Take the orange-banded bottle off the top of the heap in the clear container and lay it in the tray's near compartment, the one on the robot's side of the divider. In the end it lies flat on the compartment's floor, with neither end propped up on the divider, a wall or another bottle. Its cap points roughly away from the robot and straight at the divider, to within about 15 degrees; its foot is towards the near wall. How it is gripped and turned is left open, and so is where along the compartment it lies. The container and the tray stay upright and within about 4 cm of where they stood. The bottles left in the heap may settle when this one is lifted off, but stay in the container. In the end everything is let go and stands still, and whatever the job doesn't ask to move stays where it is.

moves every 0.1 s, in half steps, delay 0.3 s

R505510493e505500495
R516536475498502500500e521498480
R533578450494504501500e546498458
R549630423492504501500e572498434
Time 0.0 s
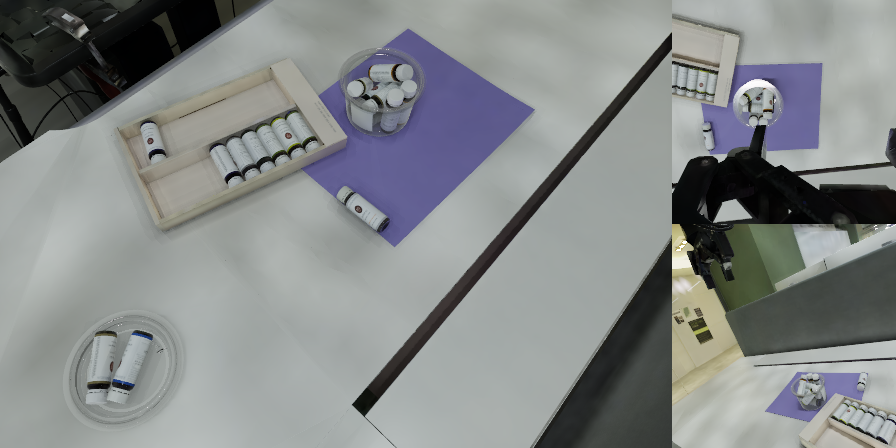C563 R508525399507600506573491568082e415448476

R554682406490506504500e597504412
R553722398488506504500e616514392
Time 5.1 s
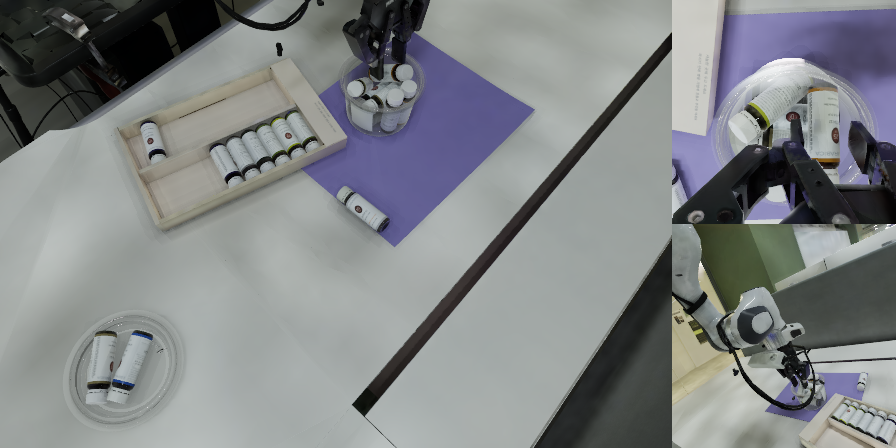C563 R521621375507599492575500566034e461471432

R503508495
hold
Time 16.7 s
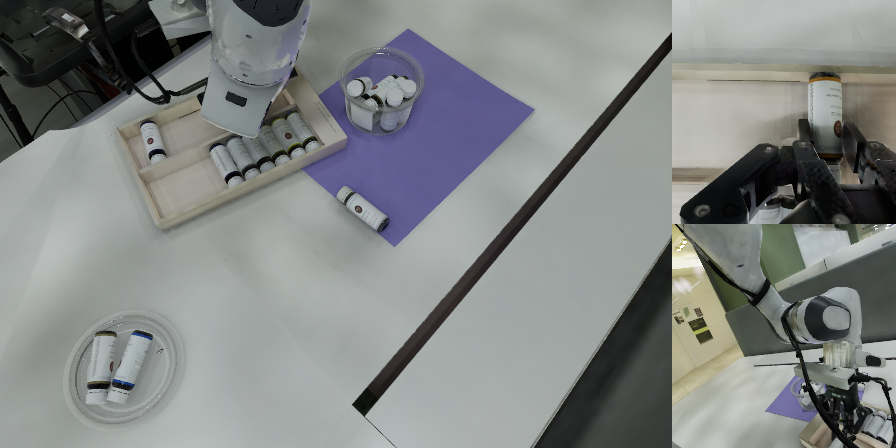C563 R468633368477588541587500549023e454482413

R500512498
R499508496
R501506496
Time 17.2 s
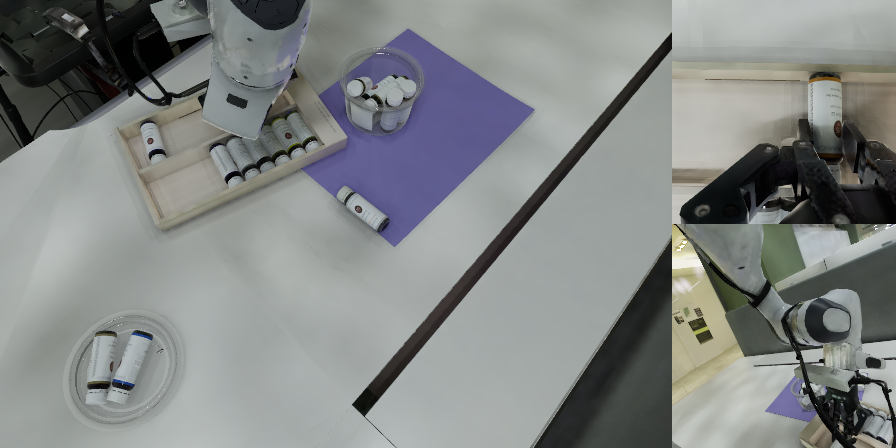C563 R468634369477588541587500549023e454483413

hold
hold
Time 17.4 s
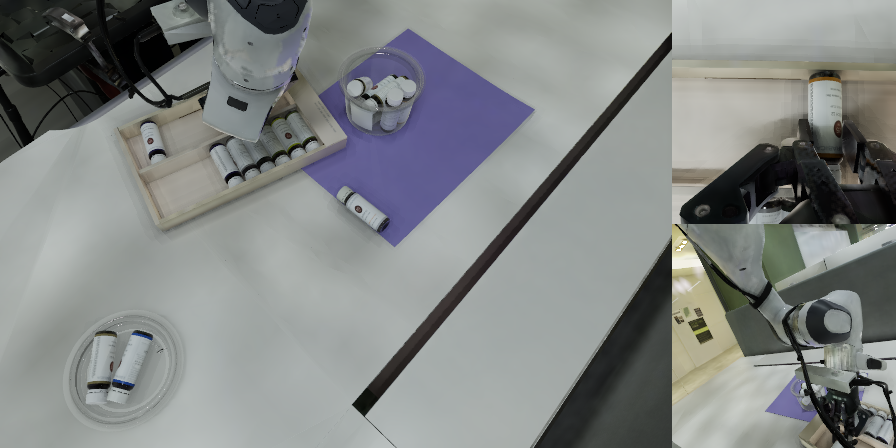C563 R468635368477588541587500549023e454484412

R498496502
R498496502
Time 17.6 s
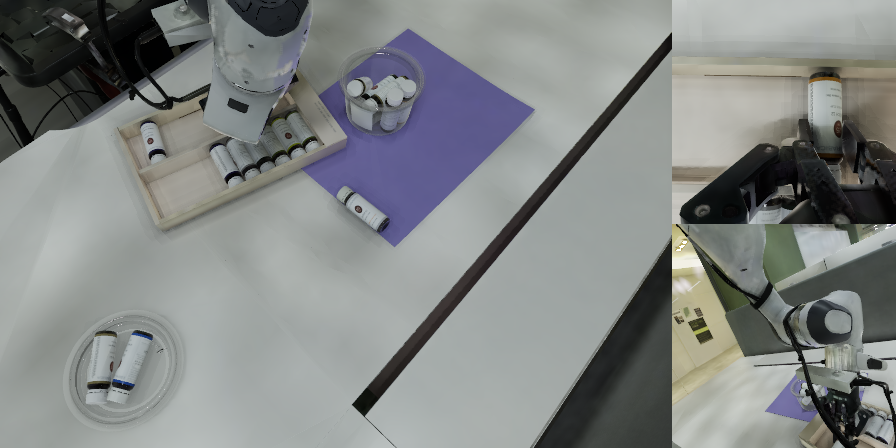C563 R468635368477588541587500549023e454484412

R498496502
R498496502
R498496502
R498496502500500500540
R498496502500500500540
R498490502500500500540
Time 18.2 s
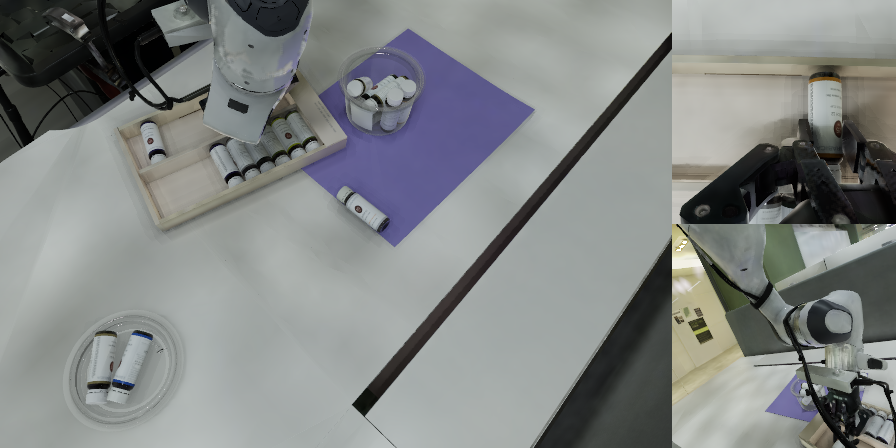C563 R468635368477588541587500549023e454484412

R498484502500500500540
R499456504500500500540
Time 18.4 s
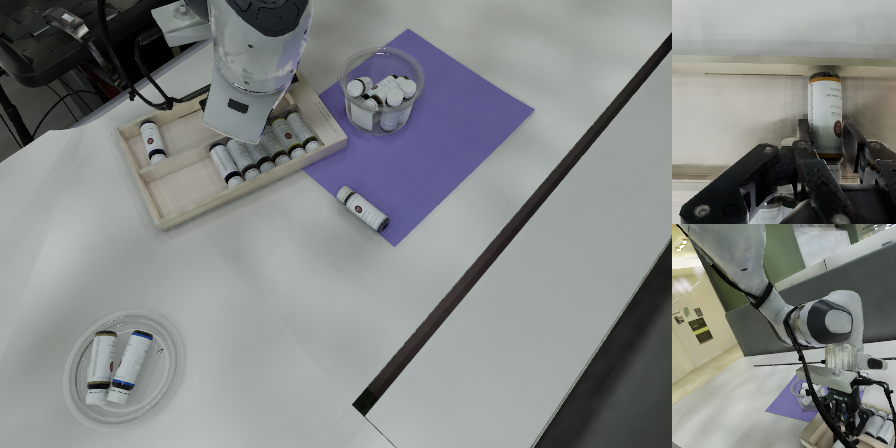C563 R468635368477588541587500549027e454484412

R499428504502500502533
R497388507502500502525
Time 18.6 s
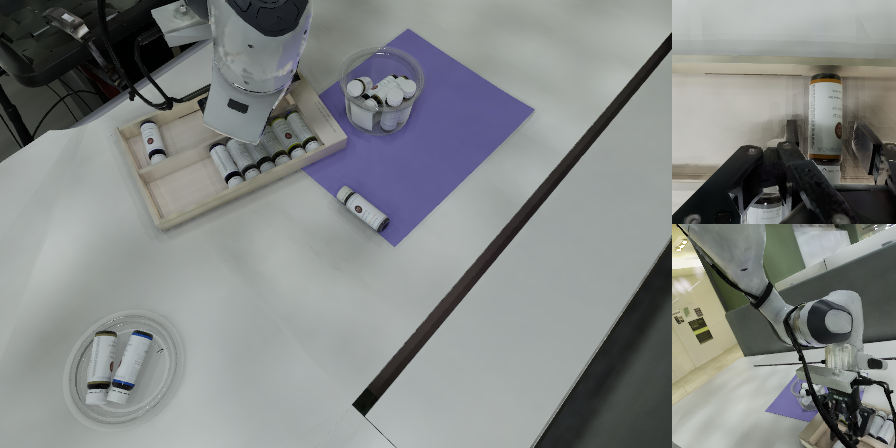C563 R468635368477588540587500550044e454484412

R493358509500500502516
R489384510500500502507
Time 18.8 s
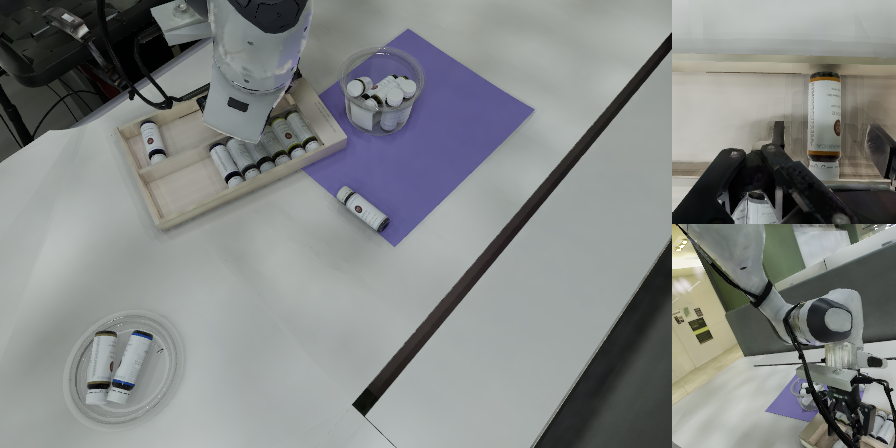C563 R469633367477589540587500549061e454483413

R484422515
R480464517
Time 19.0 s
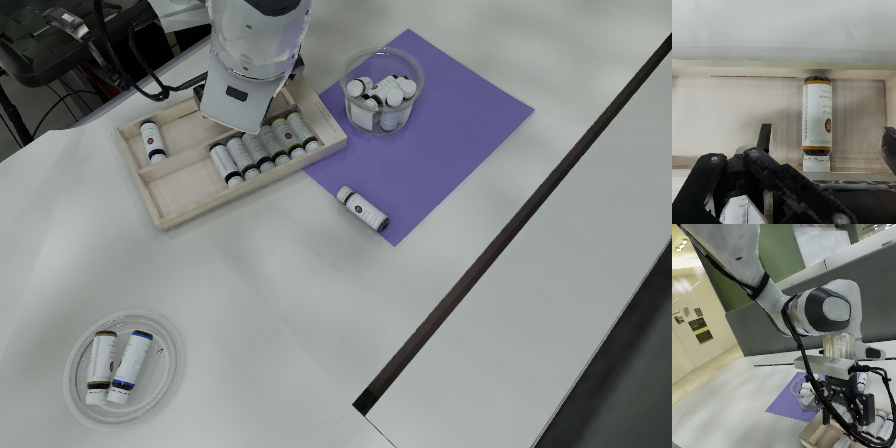C563 R470626367477588541587499549078e453480415

R479492520
R480502517
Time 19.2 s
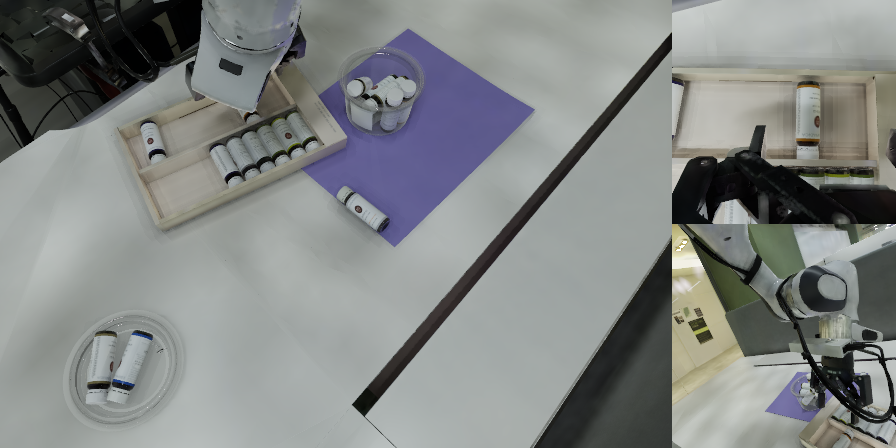C563 R471617366479589541587499549082e451475418

R483500511
R490496502
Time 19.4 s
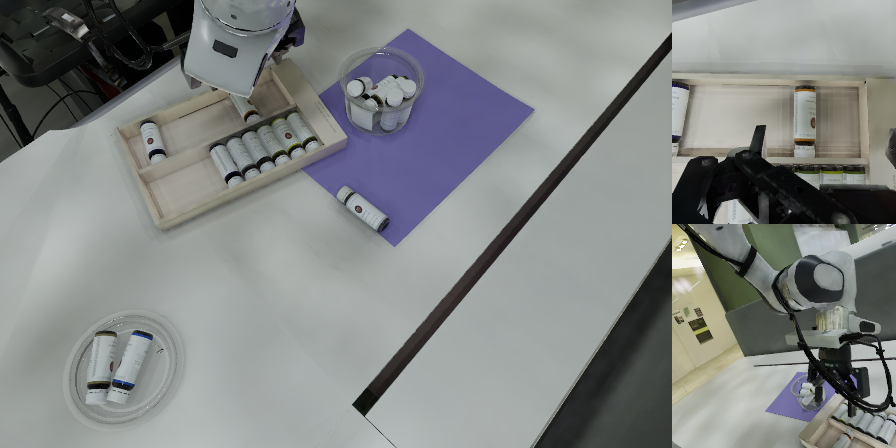C563 R470614366479589541587498549082e449473420

R497494496
R501494496
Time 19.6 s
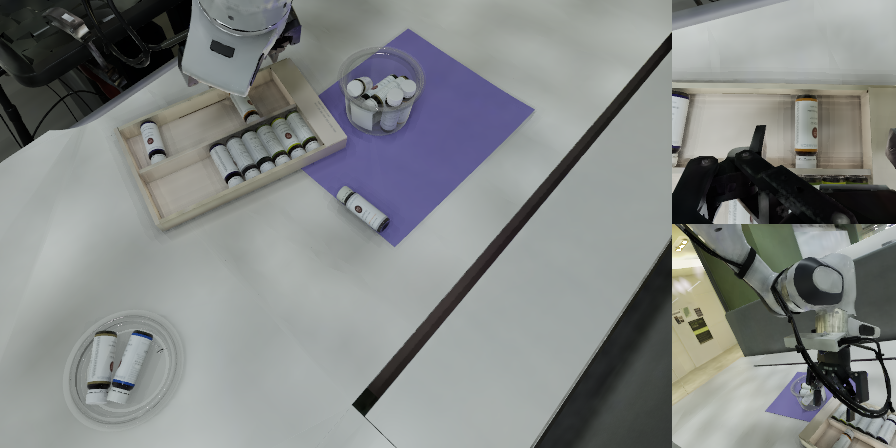C563 R469615368478588542587499549082e449473420

R504494497
R504498499
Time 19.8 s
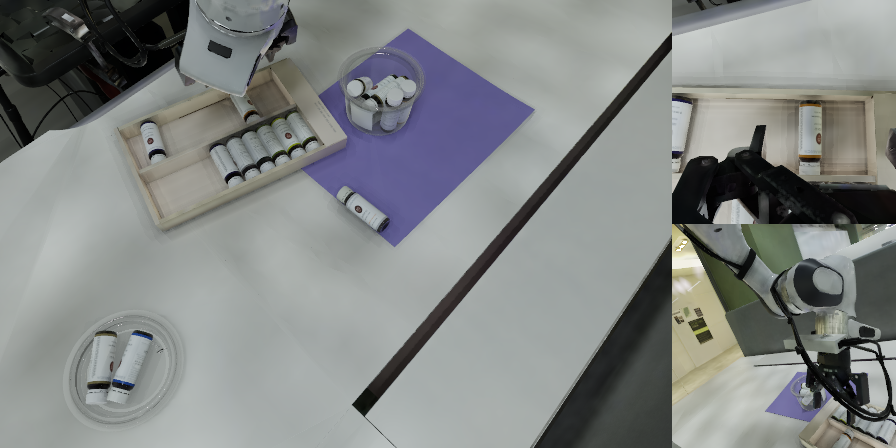C563 R468615369477588542587499549082e449472420

hold
hold
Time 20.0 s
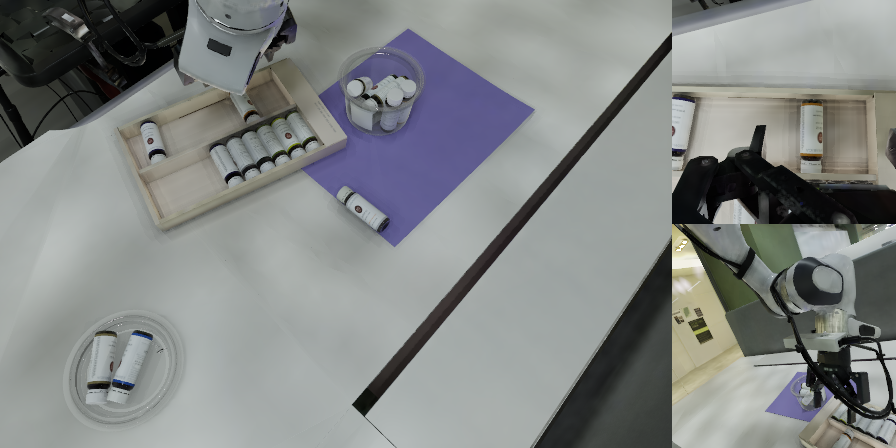C563 R468614368477588542587500550082e449472420

hold
hold
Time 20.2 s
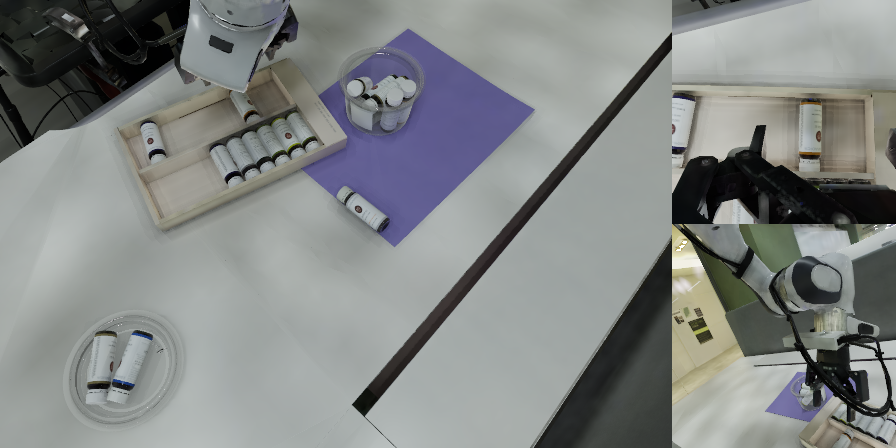C563 R468614368477588541587500550082e449472421

hold
hold
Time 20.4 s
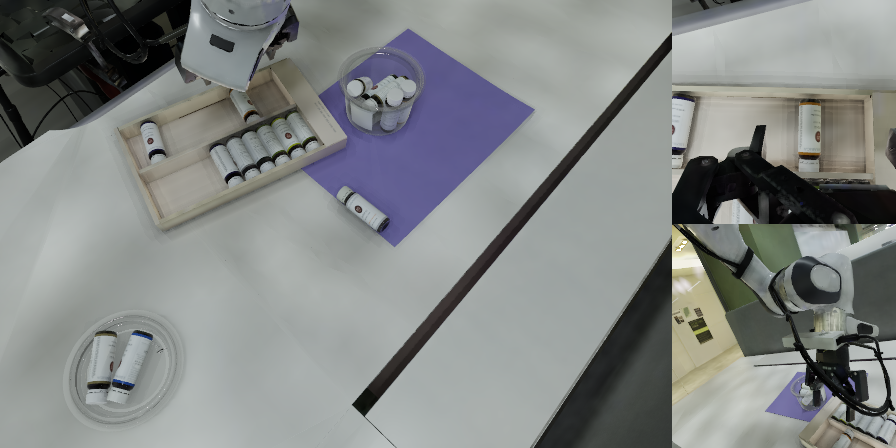C563 R468614368476588541587500550082e450472421

hold
hold
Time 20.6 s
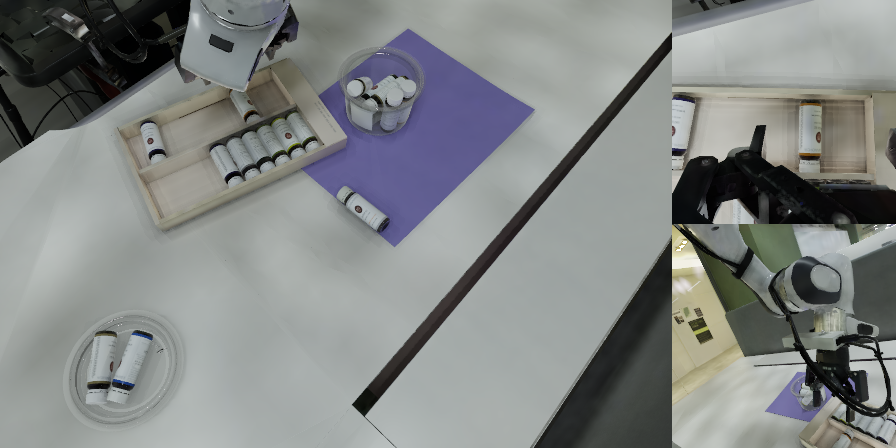C563 R468614368476588541587500549082e449472421

hold
hold
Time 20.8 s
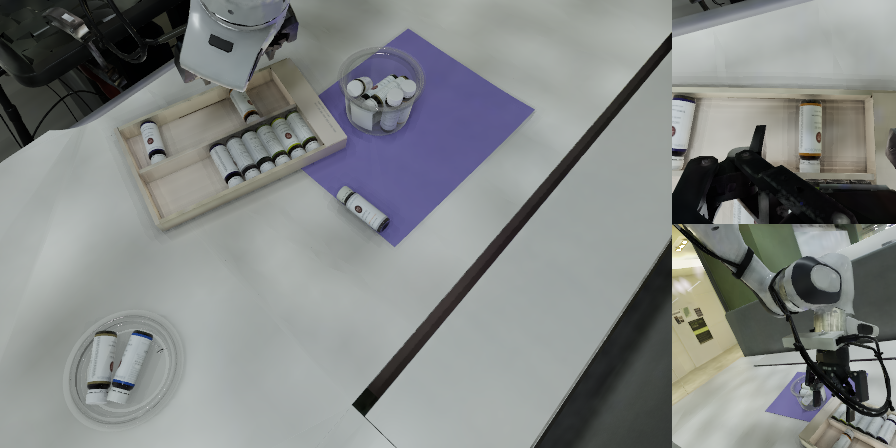C563 R468614368476588541587500549082e449472421

hold
hold
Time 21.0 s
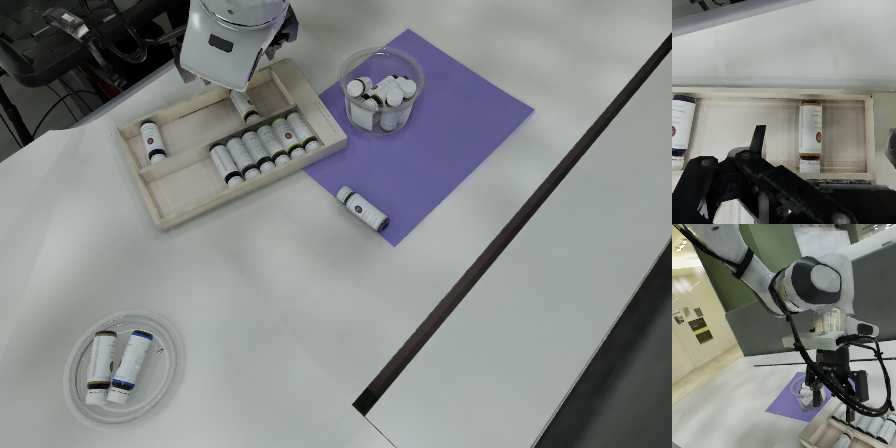C563 R468614368476588541587500549082e449472421

hold
hold
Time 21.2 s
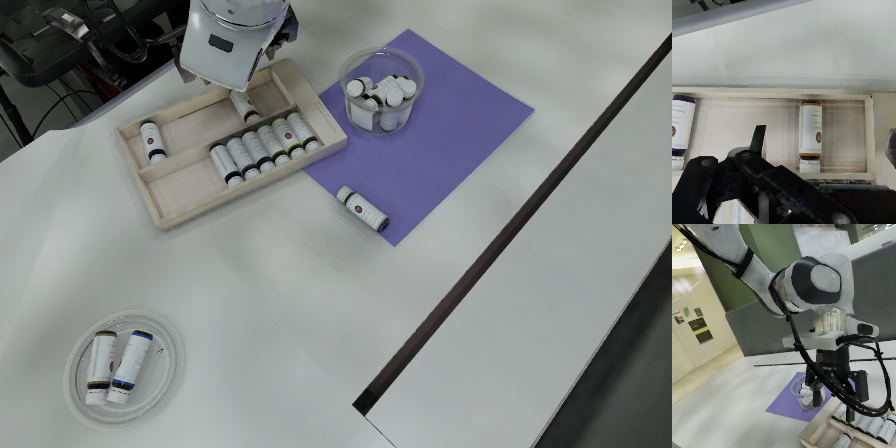C563 R468614368476588541587500549082e449472421

hold
hold
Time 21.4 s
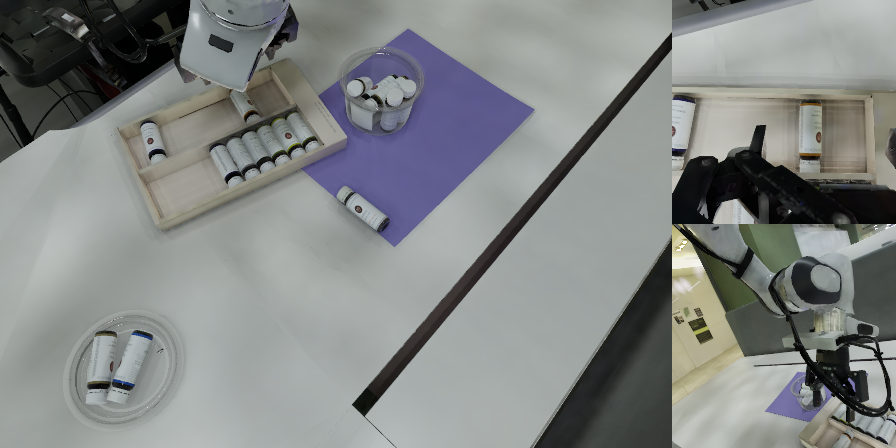C563 R468614368476588541587500549082e449472421

hold
hold
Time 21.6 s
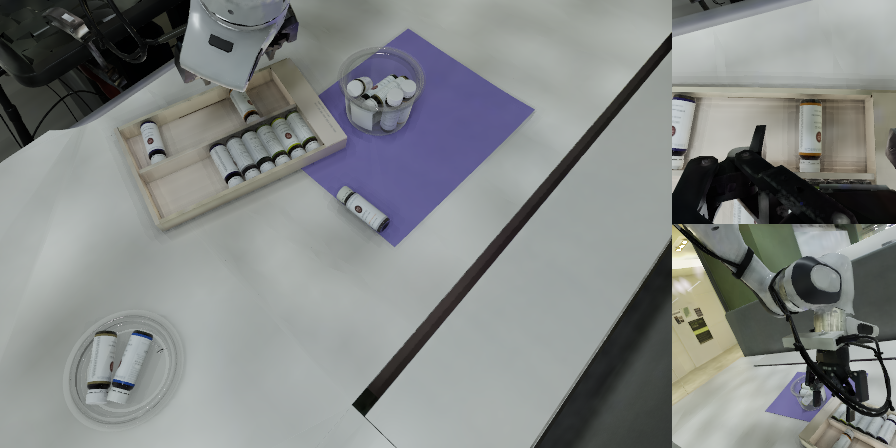C563 R468614368476588541587500549082e449472421

done
